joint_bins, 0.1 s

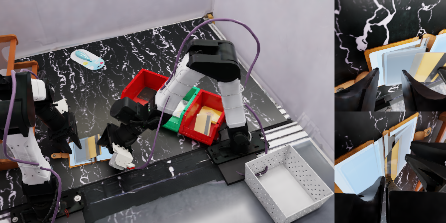R joints 71 104 44 17 -9 -98, 159 113 37, 9 74 -67, 8 66 74, 3. L joints -12 92 47 -44 20 -6, 194 199 23, -6 -34 -94, -9 -94 34, 31. Camera -579 169 964, 63 -24 -74, -36 -93 0

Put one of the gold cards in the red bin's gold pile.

127 112 129 110 130 130 0 128 128 128 128 128 128 91
